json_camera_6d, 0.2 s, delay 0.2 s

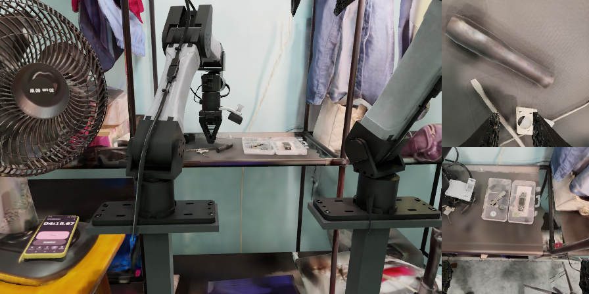R 205 -297 648, -5 52 85, 100 -1 7, 94. L -31 -25 930, -1 98 19, -4 19 -98, 27. Camera 251, 0 -97 -25
{"right": {"position": [0.205, -0.297, 0.648], "rotation": [-0.044, -0.851, 0.523, 0.998, -0.011, 0.067], "gripper": 0.094}, "left": {"position": [-0.031, -0.025, 0.930], "rotation": [0.999, 0.014, -0.040, -0.042, 0.190, -0.981], "gripper": 0.027}}

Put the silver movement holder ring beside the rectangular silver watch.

{"right": {"position": [0.205, -0.297, 0.648], "rotation": [-0.044, -0.851, 0.523, 0.998, -0.011, 0.067], "gripper": 0.094}, "left": {"position": [-0.040, -0.038, 0.924], "rotation": [0.999, 0.009, -0.050, -0.051, 0.214, -0.975], "gripper": 0.027}}
